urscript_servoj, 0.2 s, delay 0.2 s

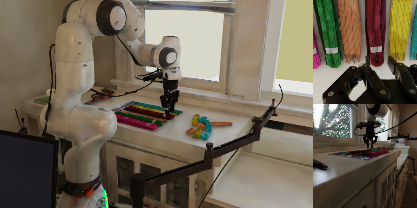R joints -4 2 -17 -125 1 127 87, 507 -189 38, 0 0 -100, 95 -31 0, 41. Camera -790 -459 513, 92 24 -32, 25 -97 1
servoj([-0.0611, 0.0392, -0.2991, -2.1774, 0.0232, 2.2224, 1.5227])
rq_move(136)

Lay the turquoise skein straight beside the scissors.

servoj([-0.1457, -0.1498, -0.3227, -2.2321, -0.0577, 2.0940, 1.9522])
rq_move(135)
